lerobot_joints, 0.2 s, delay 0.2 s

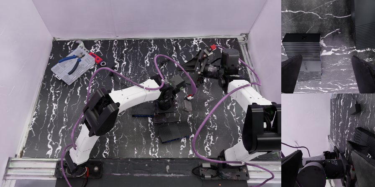R joints 1 89 55 5 -61 58, 352 -131 212, 39 89 -25, 0 -27 -96, 86. L joints -55 124 103 -62 6 32, 234 -40 56, -3 -16 -99, -100 -3 3, 86. Camera -171 13 959, 50 3 -87, 1 -100 -3
{"right_j1.pos": 1.4, "right_j2.pos": 89.4, "right_j3.pos": 55.2, "right_j4.pos": 4.6, "right_j5.pos": -61.3, "right_j6.pos": 57.6, "right_grip.pos": 100, "left_j1.pos": -55.3, "left_j2.pos": 123.7, "left_j3.pos": 102.6, "left_j4.pos": -62.0, "left_j5.pos": 6.2, "left_j6.pos": 31.8, "left_grip.pos": 99}

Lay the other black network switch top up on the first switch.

{"right_j1.pos": 0.1, "right_j2.pos": 82.9, "right_j3.pos": 50.1, "right_j4.pos": 17.4, "right_j5.pos": -60.7, "right_j6.pos": 58.1, "right_grip.pos": 100, "left_j1.pos": -63.1, "left_j2.pos": 120.7, "left_j3.pos": 102.2, "left_j4.pos": -52.0, "left_j5.pos": 4.6, "left_j6.pos": 14.2, "left_grip.pos": 100}
